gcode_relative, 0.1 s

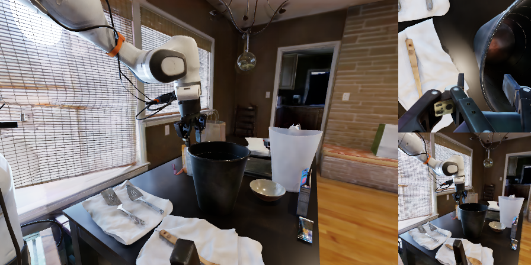R 527 -65 335, 17 5 -98, 98 2 17, 52. Camera 85 -525 510, 70 68 -21, 70 -71 1

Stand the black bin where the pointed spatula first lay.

G91 G1 X2.3 Y1.3 Z-4.8 A-0.2 B-0.2 C-0.2 S52.0
